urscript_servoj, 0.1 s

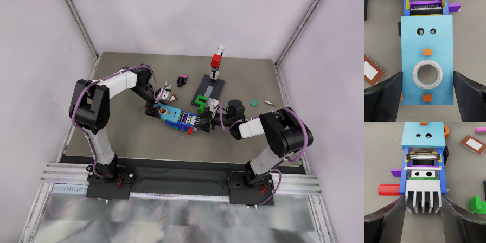R joints 20 91 22 44 -53 -22, 259 -71 72, 23 94 -25, 97 -23 0, 49. L joints -18 106 75 -54 46 84, 302 103 88, -18 -70 -69, -97 25 -1, 73. Camera -192 -1 869, 49 1 -87, 4 -100 2
servoj([0.3565, 1.5932, 0.3831, 0.7752, -0.9249, -0.3802]) # right
rq_move(112) # right
servoj([-0.3209, 1.8454, 1.3127, -0.9456, 0.7997, 1.4702]) # left
rq_move(42) # left

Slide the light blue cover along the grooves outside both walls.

servoj([0.3565, 1.5932, 0.3831, 0.7760, -0.9238, -0.3802]) # right
rq_move(153) # right
servoj([-0.3819, 1.8324, 1.2924, -0.8710, 0.7893, 1.3757]) # left
rq_move(83) # left
